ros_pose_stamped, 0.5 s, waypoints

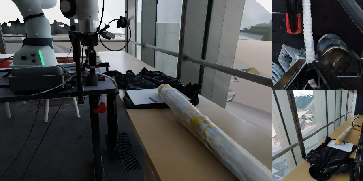R 241 -204 173, 0 1 -100, 11 -99 -1, 49. Camera 243 -1041 357, 23 92 -32, 97 -24 1
pose: {position: {x: 0.2410, y: -0.2045, z: 0.1730}, orientation: {x: -0.998, y: -0.055, z: 0.001, w: 0.003}}
gripper: {position: 0.0492}

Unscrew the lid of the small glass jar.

pose: {position: {x: 0.2255, y: -0.1990, z: 0.1485}, orientation: {x: -0.998, y: -0.053, z: 0.025, w: 0.015}}
gripper: {position: 0.0092}
